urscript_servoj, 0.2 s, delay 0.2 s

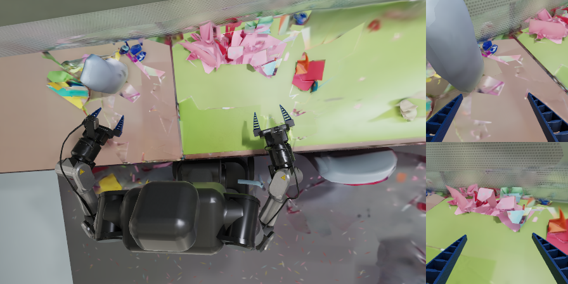R joints 30 -13 -30 -131 96 -46 32, 333 -321 150, 92 26 -30, 28 -96 3, 101. L joints 25 34 37 -137 -107 -63 -65, 331 352 178, 79 -24 -56, -33 -94 -5, 101. Camera 303 -211 1168, -9 12 -99, -1 -99 -12
servoj([0.5245, -0.2265, -0.5208, -2.2787, 1.6833, -0.7984, 0.5630]) # right
rq_move(0) # right
servoj([0.4420, 0.5927, 0.6460, -2.3832, -1.8677, -1.0942, -1.1331]) # left
rq_move(0) # left

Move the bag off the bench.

servoj([0.3600, 0.9174, 0.8636, -2.0470, -1.4806, -1.2405, -0.9165]) # left
